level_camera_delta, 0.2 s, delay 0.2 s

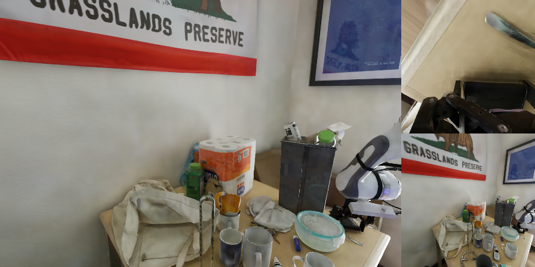R 637 570 766, 3 99 10, -98 1 21, 88. Camera 575, 0 21 98, 100 -1 0

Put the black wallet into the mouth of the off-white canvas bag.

R499501504500500501460
